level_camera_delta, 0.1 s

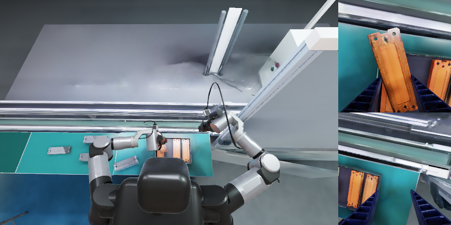R 217 1030 363, -18 95 26, 97 12 22, 61. L -87 1160 307, 10 96 25, 98 -13 12, 56. Camera 1222, -2 90 43, 100 2 0

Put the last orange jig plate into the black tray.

R498499500500500501499 L525503478500518500459
